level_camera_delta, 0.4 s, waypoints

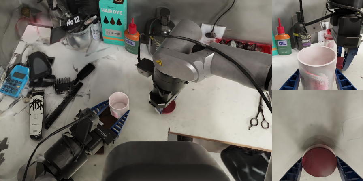R 104 832 422, 0 100 0, 67 0 75, 55. L -37 771 382, 66 0 75, 75 0 -66, 53. Camera 857, 1 87 49, 100 -1 0

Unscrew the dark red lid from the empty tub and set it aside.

R502510501500500500459 L500500500500500500459
